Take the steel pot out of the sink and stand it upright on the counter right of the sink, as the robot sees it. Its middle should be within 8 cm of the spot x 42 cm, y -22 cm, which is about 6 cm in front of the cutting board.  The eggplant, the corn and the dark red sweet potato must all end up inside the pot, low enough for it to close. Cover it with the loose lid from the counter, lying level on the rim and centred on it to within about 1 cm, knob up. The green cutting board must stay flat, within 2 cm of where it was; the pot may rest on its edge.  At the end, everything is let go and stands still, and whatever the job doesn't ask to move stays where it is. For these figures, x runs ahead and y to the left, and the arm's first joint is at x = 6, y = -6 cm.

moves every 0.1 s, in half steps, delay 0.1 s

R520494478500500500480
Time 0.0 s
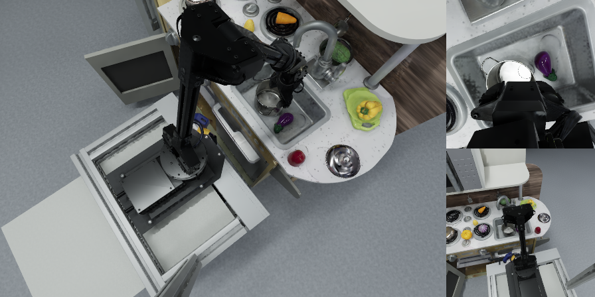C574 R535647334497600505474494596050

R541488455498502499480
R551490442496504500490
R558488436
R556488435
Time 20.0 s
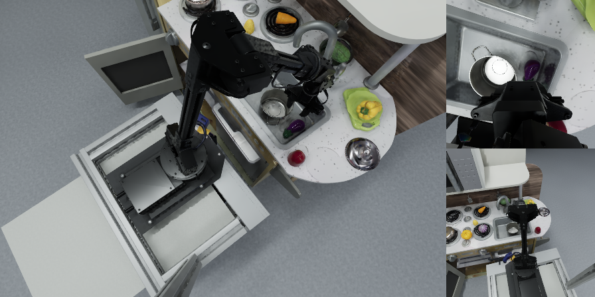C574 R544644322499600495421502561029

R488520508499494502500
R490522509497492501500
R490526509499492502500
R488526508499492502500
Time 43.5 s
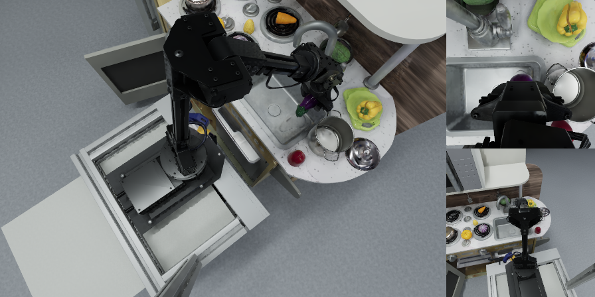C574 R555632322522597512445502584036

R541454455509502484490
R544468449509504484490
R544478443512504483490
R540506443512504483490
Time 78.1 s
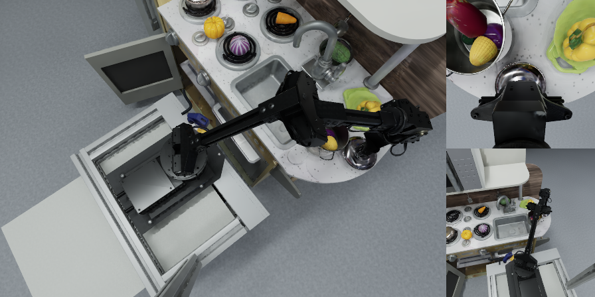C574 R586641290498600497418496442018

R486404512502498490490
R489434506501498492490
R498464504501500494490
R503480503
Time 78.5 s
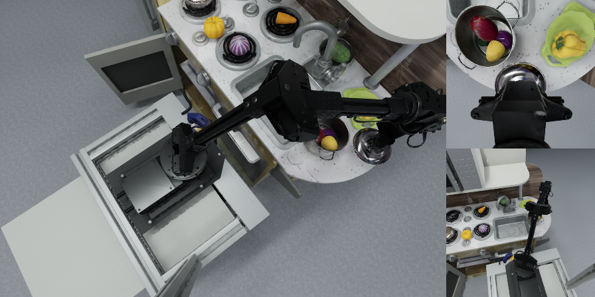C574 R585631290502600497418500443018

R503482503
R502482505
R503482503
R503482503
R501488503
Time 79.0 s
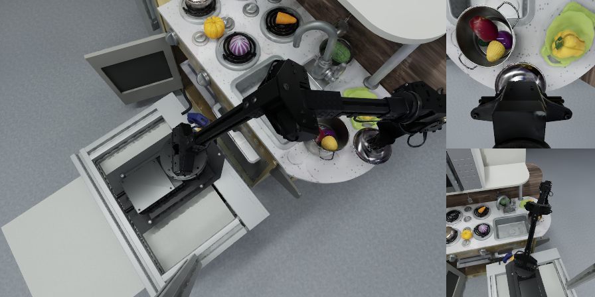C574 R585629290503600497418501443018

R499494502
R499496502
hold
hold
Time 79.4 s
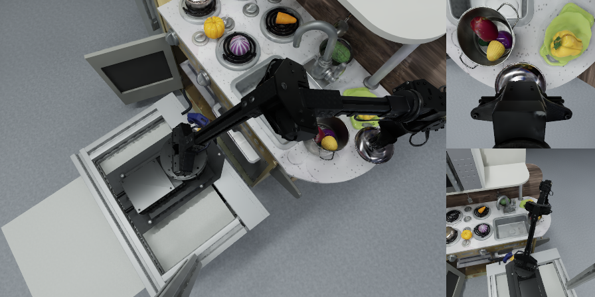C574 R585629290504600497418501443018

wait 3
R479482508
R456464516
R442464523
R437478525
R438498523
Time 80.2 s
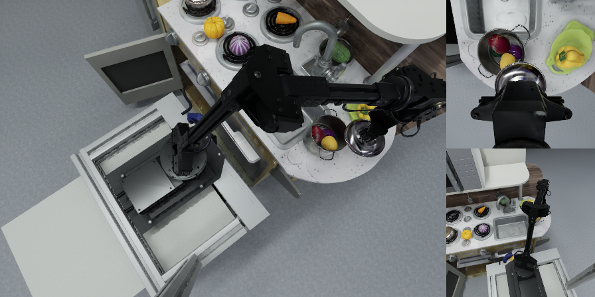C574 R574623294502600496418500442018

R445508522
R461506516
R473512512
R478518510
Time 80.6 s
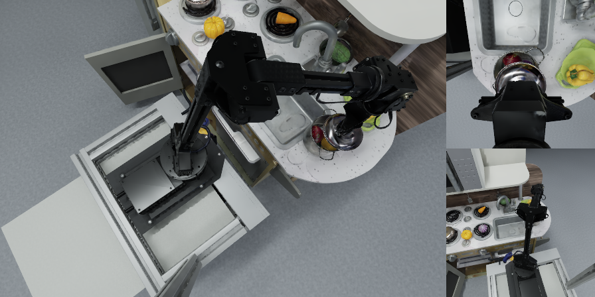C574 R565624297503600496418500442018

R479520508
R489510504
R499512502
R502516501
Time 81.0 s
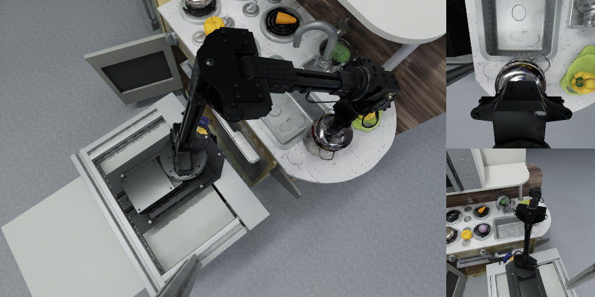C574 R562627298503600496419500442018

R502520501
R500522500
R500522500
R500524500
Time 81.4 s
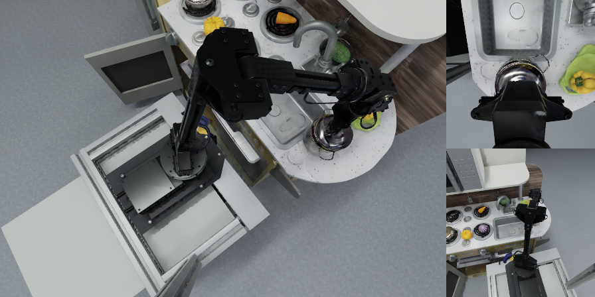C574 R562629298505600497419502442018

R500520500
R500518500
R499514502
R500510500
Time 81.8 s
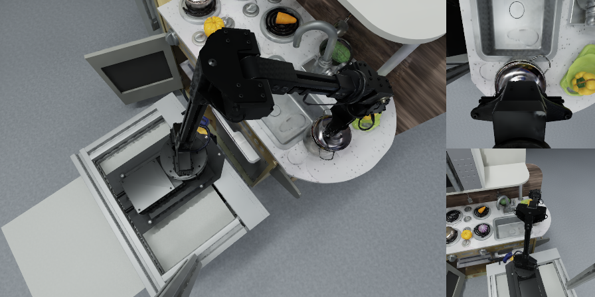C574 R562630298505600497419502442018

R502510501
R500510500
R500508500
R500506500
R500504500
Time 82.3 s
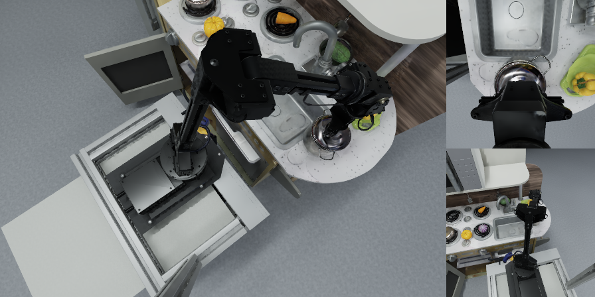C574 R562630298505600497419502442018

hold
R498504499
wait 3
R500502500500500500514
R500502500500500500513
R497502501499498502510
hold
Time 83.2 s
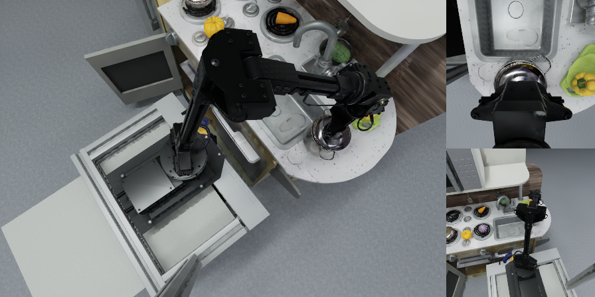C574 R562631298505600497418502442029

hold
hold
R496472500500500500520
R491444500500500500520
R470442509502500496510
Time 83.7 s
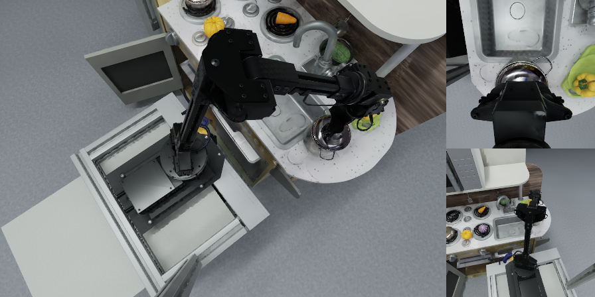C574 R560630298500600496418498442047

R452452516501500492500
R437470521
R434484522
R433486519
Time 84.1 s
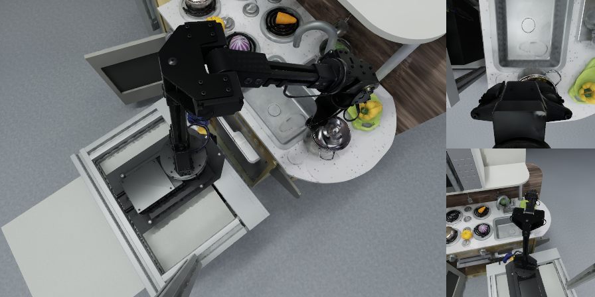C574 R548625301501600496418498442048

R438488517
R464486513502498494500
R471486511502500494500
R469488511502502494500
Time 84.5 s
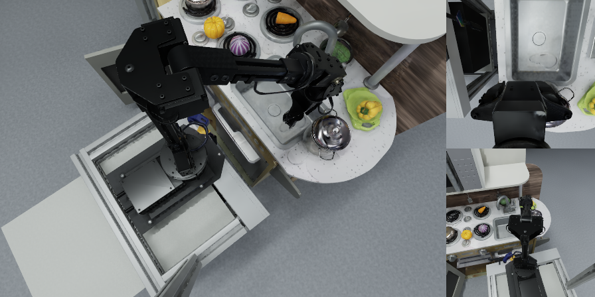C574 R538625303501600495418498443048

R468488512502498494500
R487486510503498493500
R491488507503500493500
R487488505502502494500
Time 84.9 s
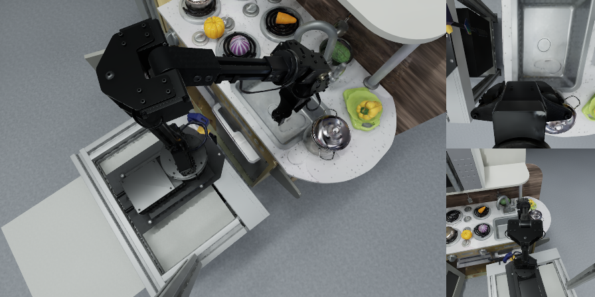C574 R533625305501600495419498442048

R486488507
R489488506502500494500
R489488506502500494500
R491488507502500494500
